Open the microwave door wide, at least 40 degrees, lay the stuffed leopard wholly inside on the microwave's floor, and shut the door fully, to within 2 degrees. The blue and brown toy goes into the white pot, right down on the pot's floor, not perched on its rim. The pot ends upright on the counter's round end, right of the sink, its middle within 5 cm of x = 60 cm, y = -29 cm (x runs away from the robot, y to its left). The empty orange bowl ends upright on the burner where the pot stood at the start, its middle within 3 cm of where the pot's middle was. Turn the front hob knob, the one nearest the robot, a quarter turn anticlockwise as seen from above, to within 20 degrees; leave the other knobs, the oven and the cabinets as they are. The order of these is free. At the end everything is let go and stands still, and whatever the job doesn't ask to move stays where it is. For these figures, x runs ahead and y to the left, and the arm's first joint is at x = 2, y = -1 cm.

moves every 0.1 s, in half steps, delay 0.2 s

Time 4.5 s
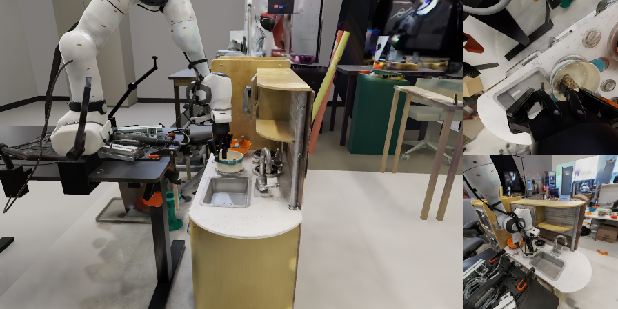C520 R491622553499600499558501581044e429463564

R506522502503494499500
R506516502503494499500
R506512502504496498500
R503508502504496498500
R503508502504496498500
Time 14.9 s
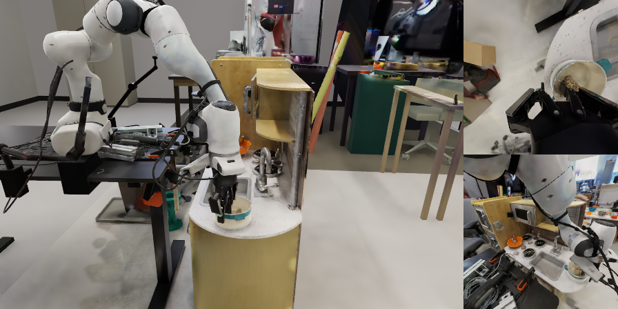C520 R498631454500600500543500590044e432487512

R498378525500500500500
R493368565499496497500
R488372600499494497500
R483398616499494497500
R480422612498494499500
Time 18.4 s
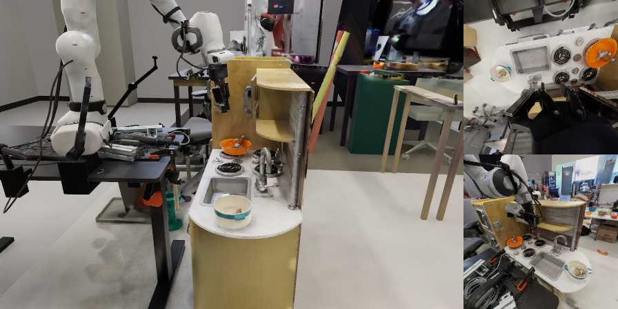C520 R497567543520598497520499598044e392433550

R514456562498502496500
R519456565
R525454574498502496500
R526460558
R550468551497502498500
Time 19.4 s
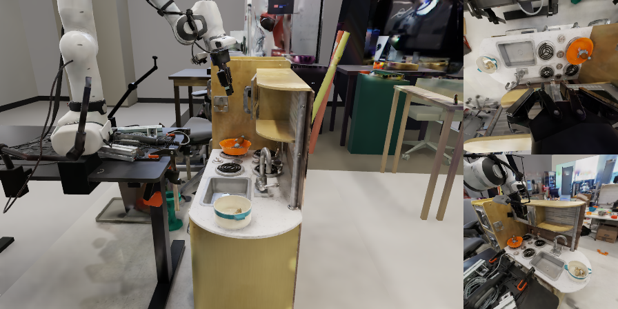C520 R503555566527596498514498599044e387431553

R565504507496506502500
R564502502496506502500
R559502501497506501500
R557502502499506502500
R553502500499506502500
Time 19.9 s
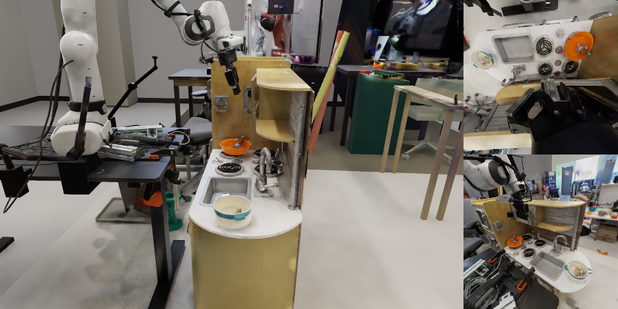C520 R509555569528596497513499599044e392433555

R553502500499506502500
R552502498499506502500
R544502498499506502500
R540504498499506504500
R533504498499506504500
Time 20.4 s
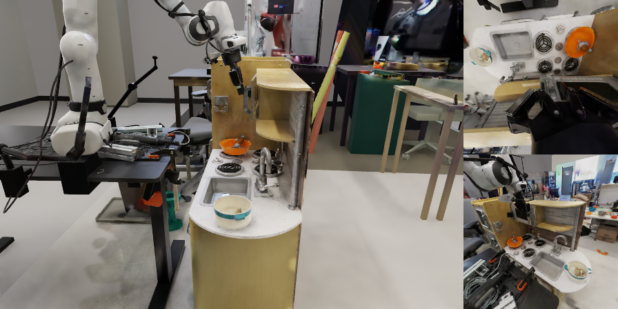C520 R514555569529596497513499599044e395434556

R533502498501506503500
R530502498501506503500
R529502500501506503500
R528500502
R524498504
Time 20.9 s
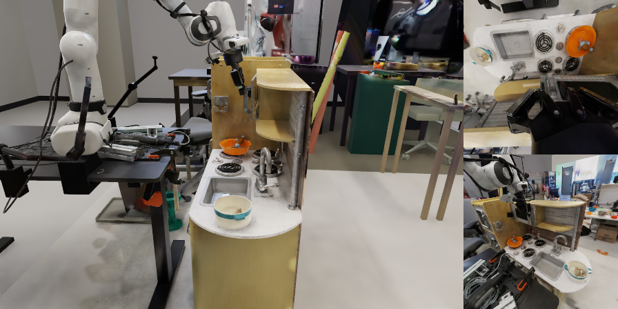C520 R515555569527596496514500599044e397435556

R517496504
R508496503
R501496503
R497496501
R496498499
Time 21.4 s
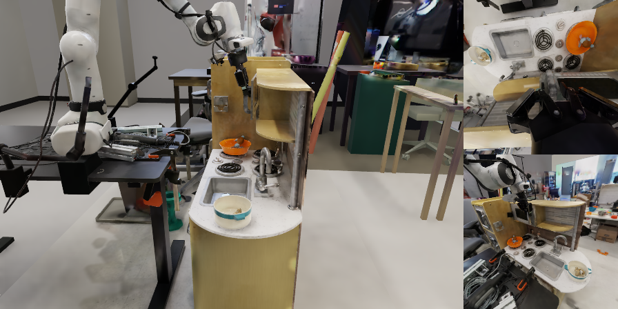C520 R519556569527596496516500599044e400436557

R494498498
R494498498
R496498499
R494498501
R494498501
R494498501
R494498498
R494498498
R494498498500500500460
R494498498500500500460
R496498499500500500460
R496498499500500500469
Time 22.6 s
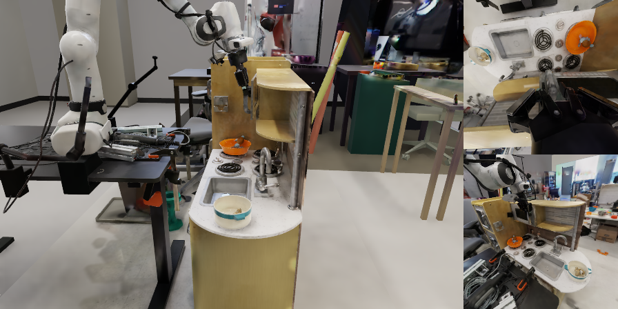C520 R518555569527596496516500599037e400436557

R498500499500500500478
R499500502500498500481
R501500503500498500481
R500500500500498500481
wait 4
R484500506500506500490
R466500511500514500490
R440500522498526499490
R418502532498536499490
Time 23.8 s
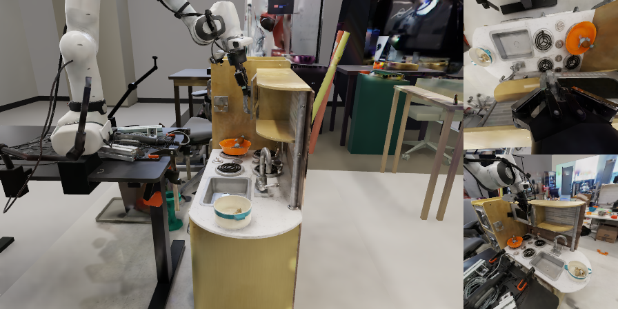C520 R517555569526596496517500599020e398436557

R431502528498532499490
R429502534498534499490
R426500539498536499490
R442500533497528498490
R437500540497532498490
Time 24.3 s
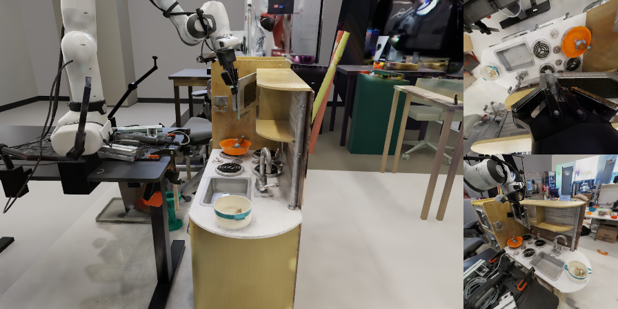C520 R505555573525597492535499594020e391433556

R437500544497534498490
R448500538497528498490
R447500544497530498490
R445500550497534498490
R455500542497528498490
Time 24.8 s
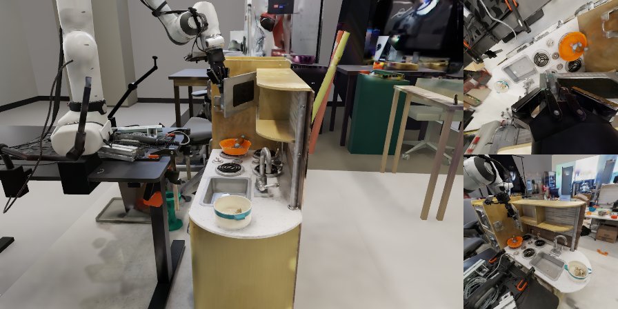C520 R493555580522597487553499585020e384430556

R458500544497528498490
R465500542495526497490
R468500541495524497490
R474500535495522497490
R481500528495518497490
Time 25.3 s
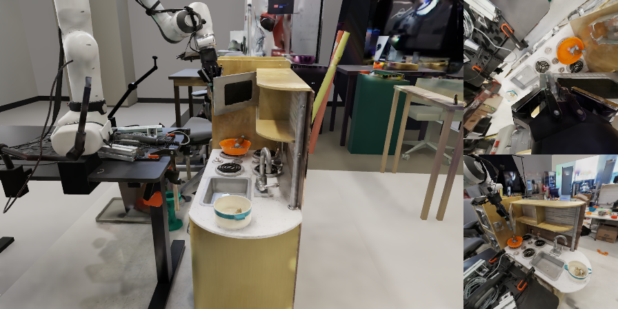C520 R484555589519597484567499574020e381430556

R486500522495514497490
R491500518495512497490
R492500516494512498490
R493500514494510498490
R493500514494510498490
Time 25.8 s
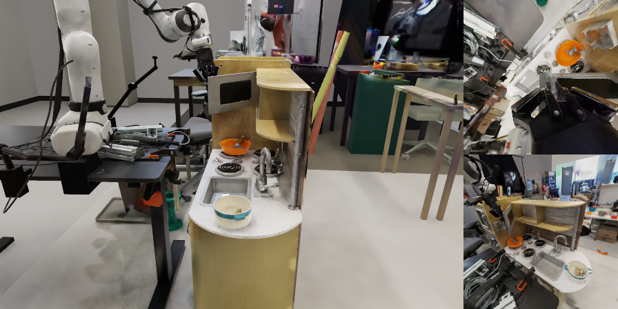C520 R479555594518597482574499567020e379429557

R493500514494510498490
R496500509494508498490
R498500506494506498490
R502500501494504498490
R503500499494504498490
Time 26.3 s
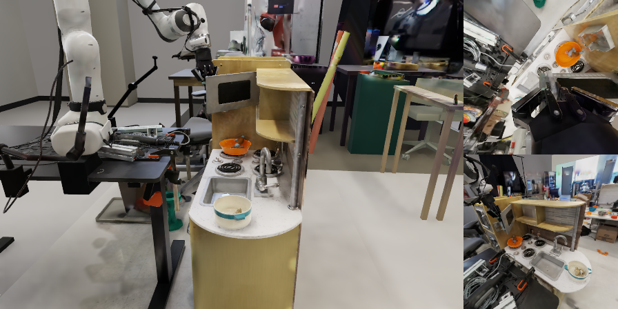C520 R477555597517597481577499564020e379429558

R503500499494504498490
R503500499494504498490
R504500498496504499490
R505500496
R506500494
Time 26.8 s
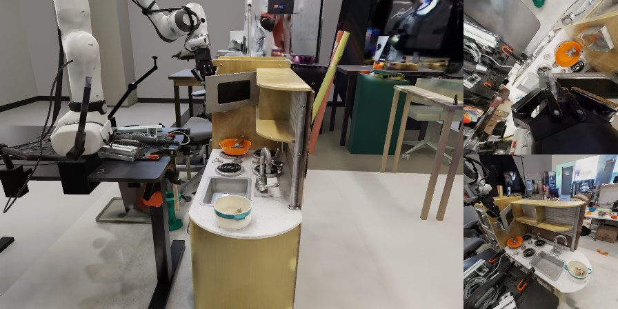C520 R477555598518596481578498563020e379429558

R507500493
R506500494
R506500494
R505500496
R505500496
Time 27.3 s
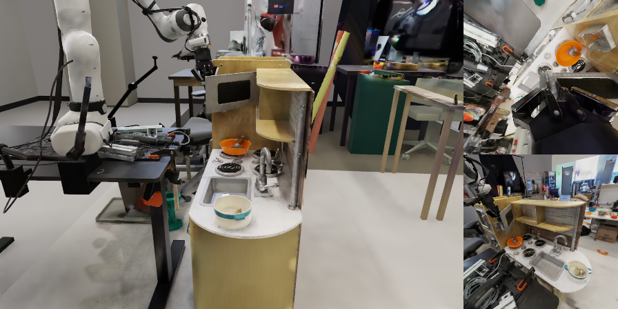C520 R477555597517596479578500563020e380430558

R504500498
hold
hold
hold
hold
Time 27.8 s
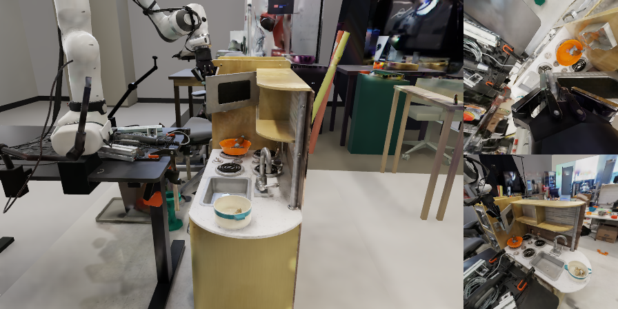C520 R477555597517596479578500562020e380430558

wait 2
R501500503500498500525
R501500503500498500525
R501500503500498500525
R501500506500498500516
R500500507500498500507
R500500507
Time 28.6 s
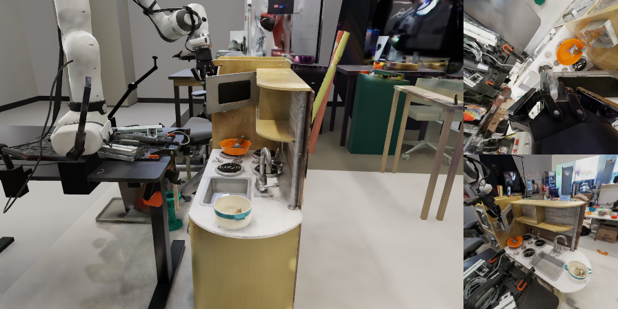C520 R478555596517596478579500562041e380430558

R500500507
R501500506
hold
hold
hold
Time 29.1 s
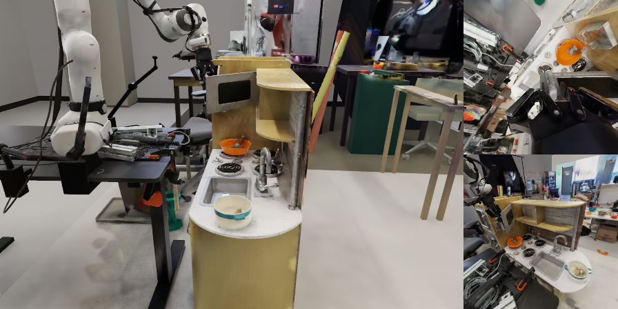C520 R478555597517596479578500562044e380430558

hold
R496480499
R494460498
R485416497
R477380494
R473362472504502501500
R473358451507504500500
R480404426507506500500
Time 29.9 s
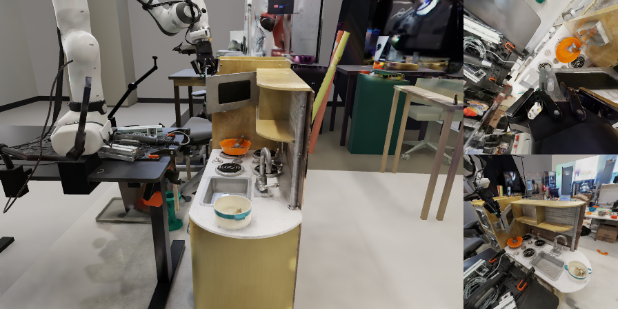C520 R478545596518595476579501562044e376429556

R489450408509508501500
R496492401508510503500
R492512425507508504500
R495520429508508503500
R497520428509508501500
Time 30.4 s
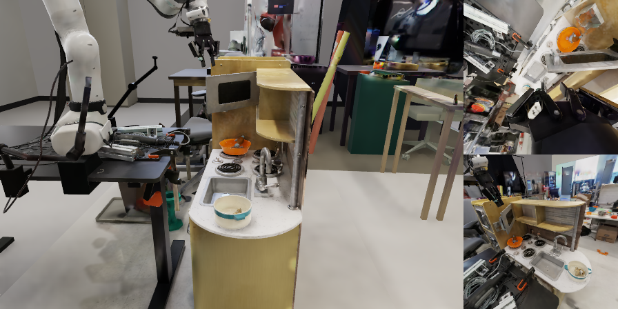C520 R479530583518595476582499558044e365428548

R504520418508508498500
R504516433509504497500
R503520430509504497500
R505524428508506496500
R507528418508506496500
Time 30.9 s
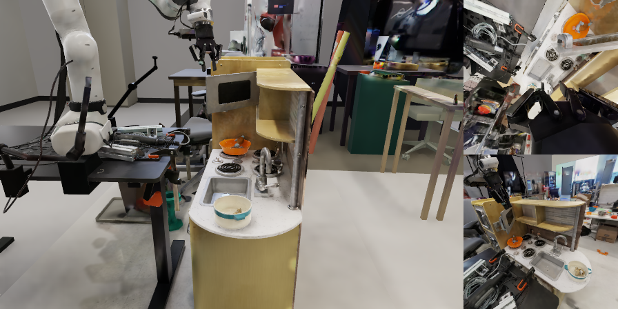C520 R481533569514596476586500552044e365428547

R505524436506504494500
R507532432506504494500
R508538431506506494500
R511548423506506494500
R509540436505504496500
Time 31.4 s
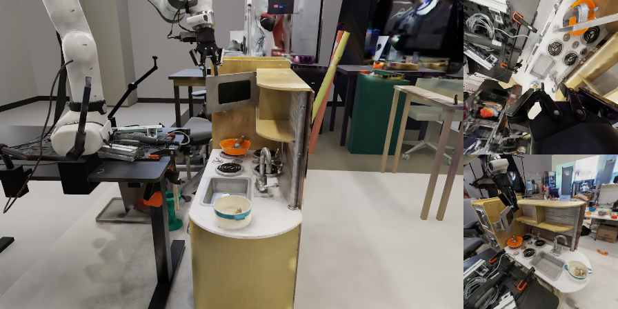C520 R482536555513597478588499547044e366428546

R511546437503504495500
R511552437503506495500
R513560430503506495500
R509550443505504496500
R510554442504506498500
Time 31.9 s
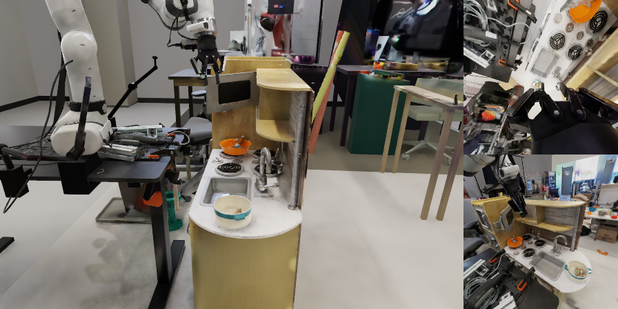C520 R485543543513597478591497541044e370428545

R511556440505506496500
R513564434505508496500
R509552446505504496500
R511556445505506496500
R512558443505506496500
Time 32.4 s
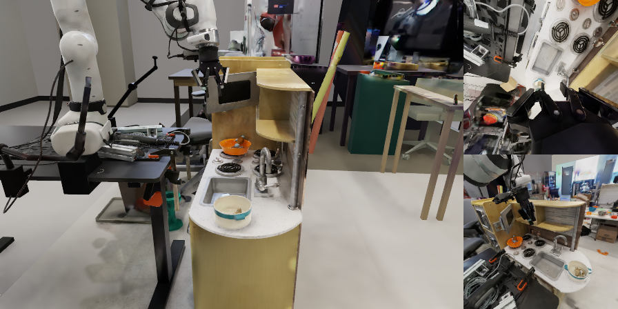C520 R487553531512597478593497536044e377429546

R514562435506508494500
R514550447506508494500
R516552443505508496500
R520554441505508496500
R523560433506508494500
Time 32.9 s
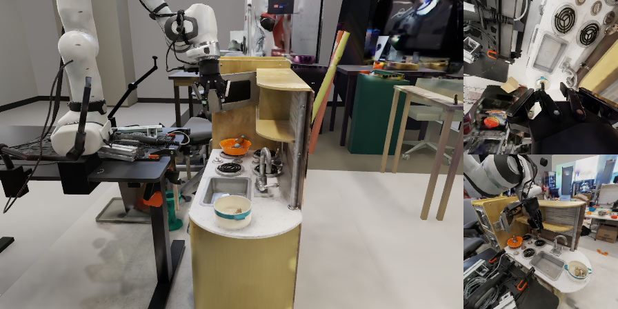C520 R487563520512597478595496532044e386431546

R521548444505506496500
R523552441503506495500
R525554437503506495500
R527562431503508495500
R522550442503506495500
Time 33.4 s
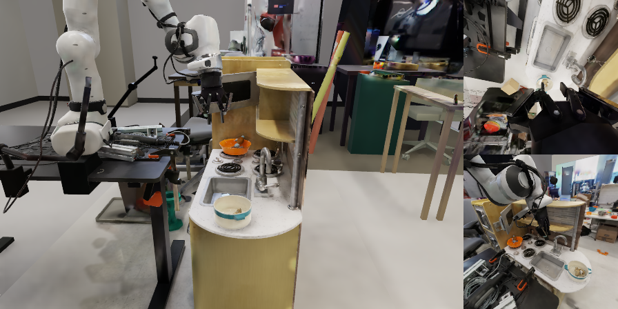C520 R490572510511597479596495528044e397435546

R524554442503506495500
R527558441503504495500
R530562433503504495500
R526550443501504496500
R527554441501504496500
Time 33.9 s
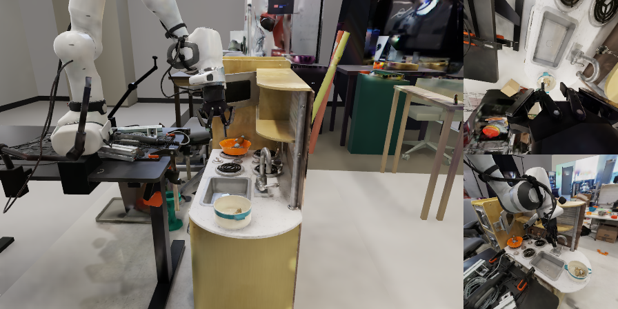C520 R492582499510597480597495524044e407441544

R530558441502502494500
R533564436502502494500
R528552444502502494500
R528556440
R531558439
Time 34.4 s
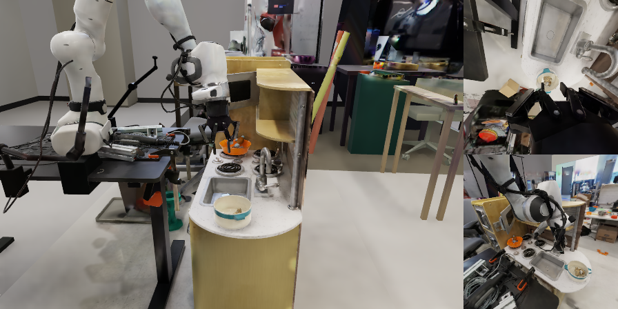C520 R495592489510597480597495522044e417449540

R534564434502500494500
R529552445
R530556441500500493500
R531554443500502493500
R531552443500502493500
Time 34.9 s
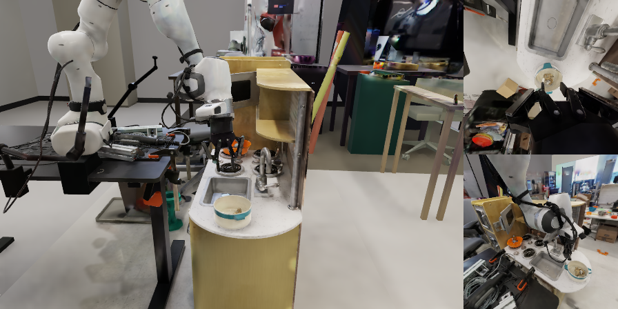C520 R499603479510598480597495522044e424458533

R528546447
R523534458
R522528464
R520522470
R519518472
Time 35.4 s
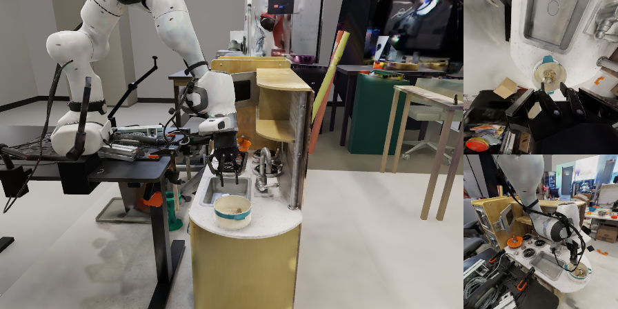C520 R502612472510597480597495522044e429467527

R515516474
R514514476
R511512476
R510512478
R510510478
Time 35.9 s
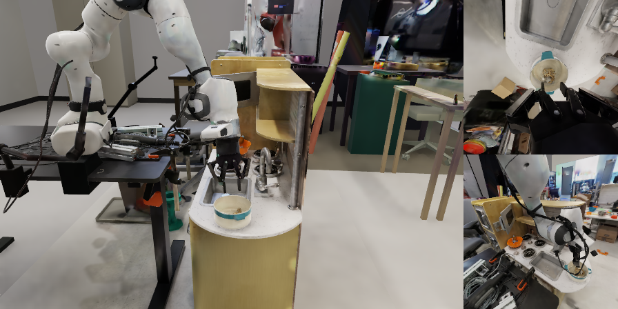C520 R504616468510597480597494522044e431471525

R509506482
R507502486
R507500490
R506498492
R503498492
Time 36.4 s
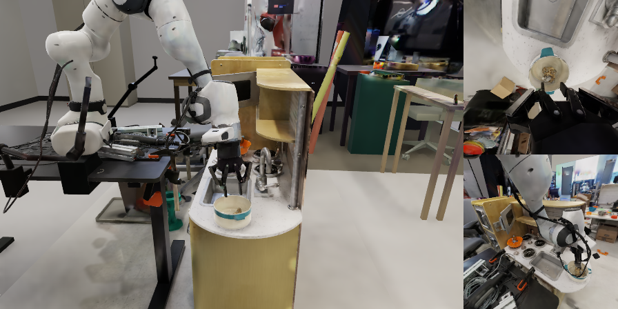C520 R505618466511597480597494522044e432473524

R503496492
R503496492
R501498496
hold
hold
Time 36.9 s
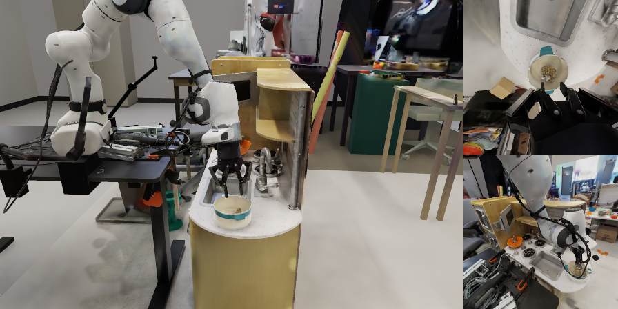C520 R505617465512597480597492521044e432473523

hold
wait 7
R499520497499494502500
R502540497498490499500
R507562490498490499500
R512574486498492499500
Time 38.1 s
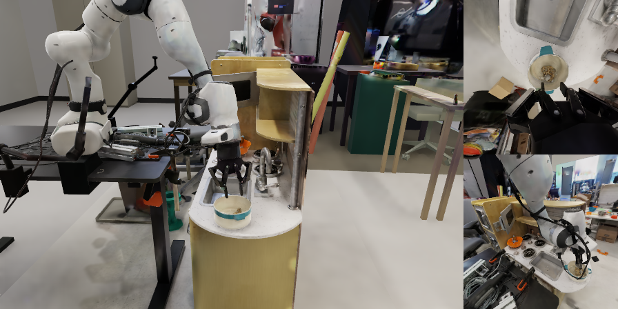C520 R505618465513597480597492523044e432474523

R517574482498494499500
R523566480498494499500
R526546483
R526536483
R524528485
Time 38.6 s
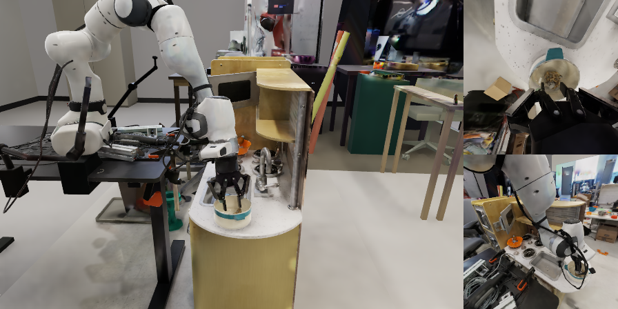C520 R504630465513597480596492527044e434482520

R522526486
R519526486
R518526488
R517526489
R517526489
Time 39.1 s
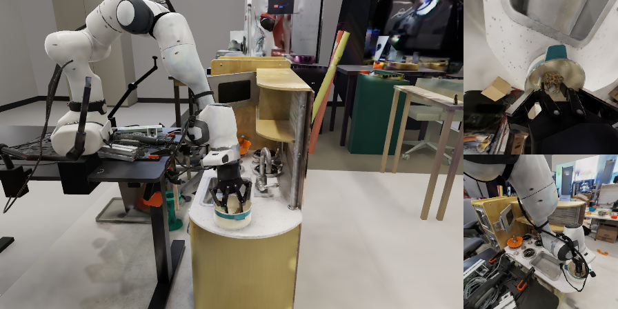C520 R506634463514597480596492527044e436487519

R517522489
R516516491
R516510491
R514506493
R513504494
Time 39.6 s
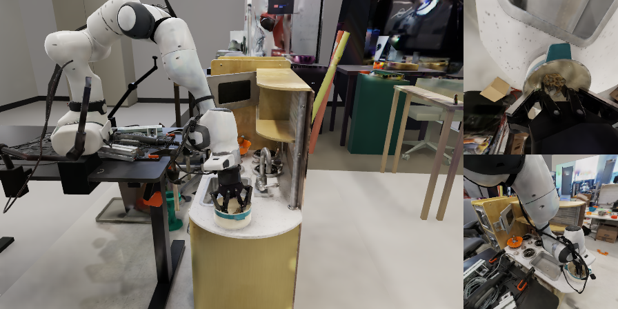C520 R506638463514597480596492527044e436491518

R512504493
R511504495
R505504496
hold
hold
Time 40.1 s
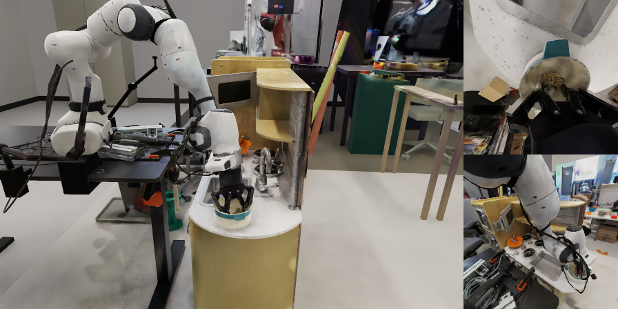C520 R508638462515597480596491528044e436492518

hold
hold
hold
hold
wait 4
R498500503500500500460
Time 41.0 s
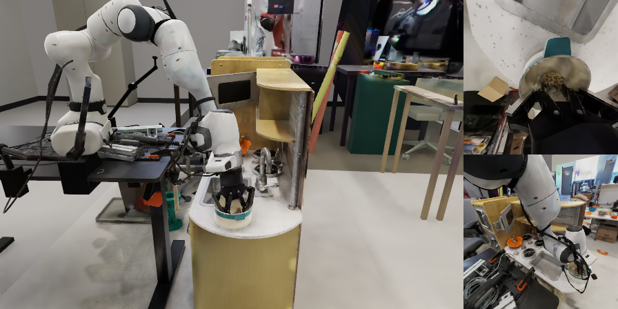C520 R508638462515597480596491528044e436492518

R498500503500500500460
R499500502500500500460
R498498499500500500468
R499496497500500500469
R499496497498500499469
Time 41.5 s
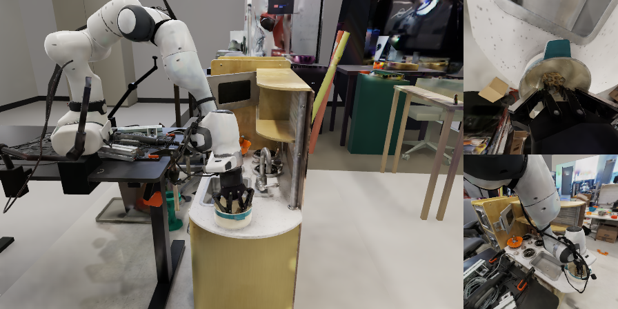C520 R508639462514597480596492528032e436492518

R499496497
R499496497
R499496497
R499496497
R497476501
R494456506
R487416516
R478380526
R468352544499488502490
R457338560499478504490
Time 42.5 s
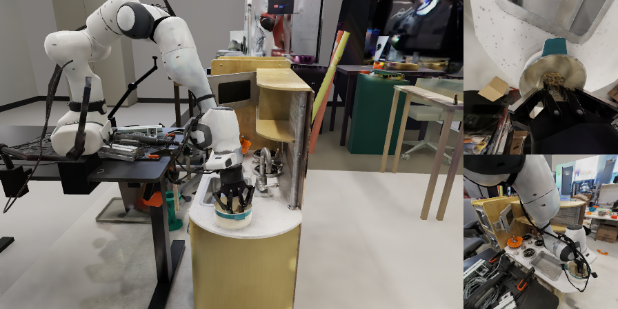C520 R508634462515597480596491528032e435488518

R456378555501480506490
R448384564502472508490
R444388573501462510490
R443380582499454512490
R443370589499450512490
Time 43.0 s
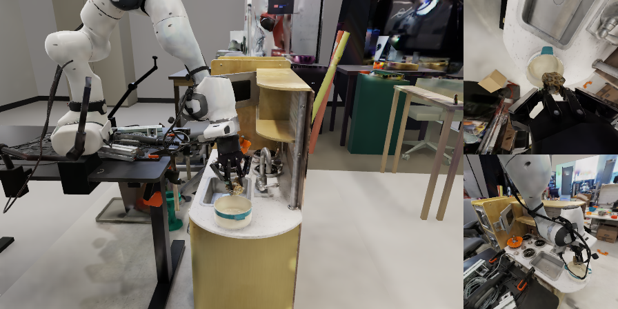C520 R506612468517596480591492540032e428468523

R443362592499448512490
R442358591499446512490
R441358588499446512490
R442358586499446509490
R443364585497446508490
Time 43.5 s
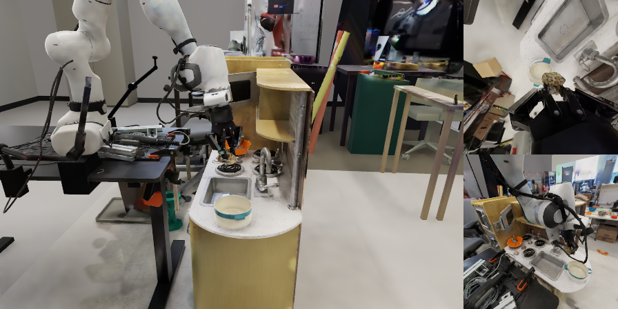C520 R501590482517597484574498567032e415450529

R446370584496446507490
R452386586493448507490
R458398588489448505490
R469416590486450500490
R478432594482450498490
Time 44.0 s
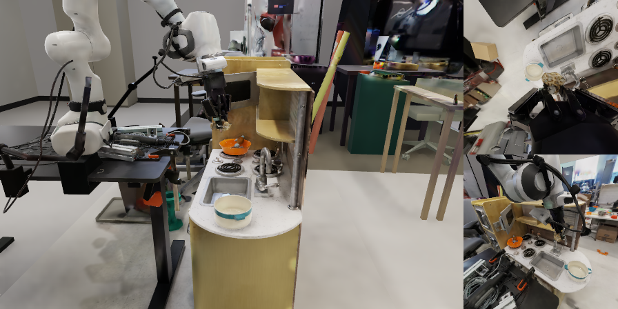C520 R495568496518597487547503588032e397436537

R481456572487464498490
R492468574483466496490
R502476576479464491490
R513484588476462486490
R520490600475462483490
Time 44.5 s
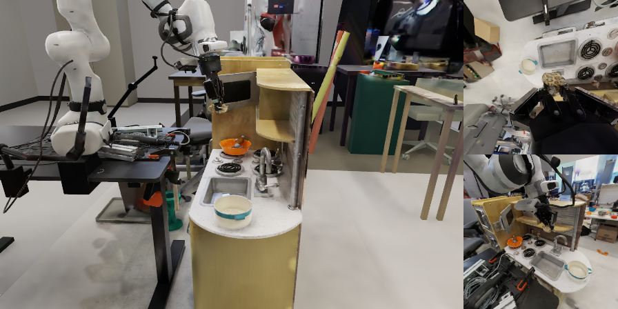C520 R493558511522596482520513597032e386431543

R514492577484474487490
R517492576486476486490
R523490578484472484490
R518488563487480487490
R520492574486478486490
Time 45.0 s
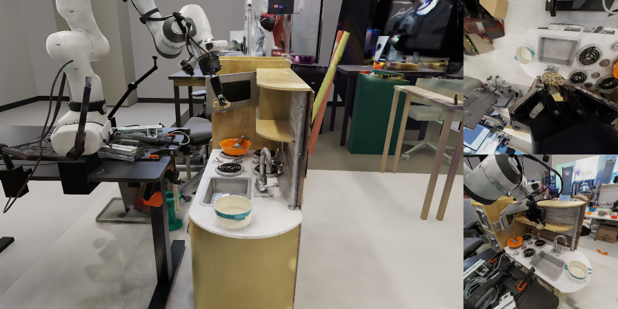C520 R496558525533591474498529596032e384430546

R525492582484474484490
R523492566487480487490
R530490573486476486490
R538490580483472486490
R534492564486480488490
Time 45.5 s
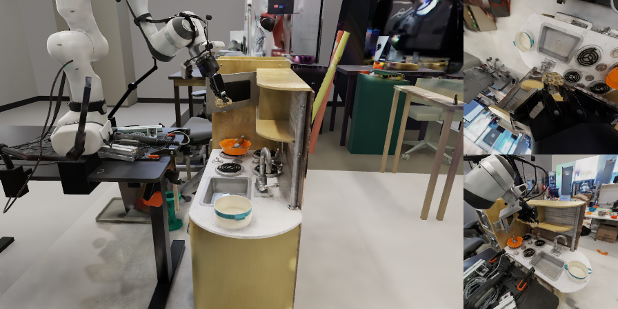C520 R498558537544585470483541590032e385430547

R539496572484478487490
R542498578481474485490
R537498563484480487490
R547502570490482486490
R555504576493480486490
